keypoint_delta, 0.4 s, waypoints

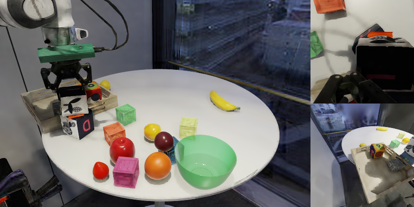R -268 310 613, -1 100 0, -92 -1 -39, 71. Camera 448, 0 48 88, 100 0 0

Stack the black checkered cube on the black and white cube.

R500500500515500507484499494
